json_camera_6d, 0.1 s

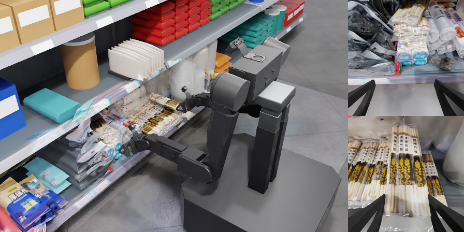R 41 -58 2209, -68 22 70, 57 -45 69, 68. L -228 150 1828, -72 20 67, 58 -35 73, 99. Base. Camera 1325, 0 -83 -56
{"right": {"position": [0.041, -0.058, 2.209], "rotation": [-0.470, -0.864, -0.181, 0.568, -0.452, 0.688], "gripper": 0.068}, "left": {"position": [-0.228, 0.150, 1.828], "rotation": [-0.380, -0.915, -0.134, 0.583, -0.350, 0.733], "gripper": 0.099}, "base": [0.000, 0.000, 0.000]}

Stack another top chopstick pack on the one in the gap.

{"right": {"position": [0.068, -0.080, 2.240], "rotation": [-0.458, -0.868, -0.193, 0.567, -0.452, 0.688], "gripper": 0.026}, "left": {"position": [-0.228, 0.150, 1.828], "rotation": [-0.380, -0.915, -0.136, 0.582, -0.351, 0.733], "gripper": 0.099}, "base": [0.000, 0.000, 0.000]}
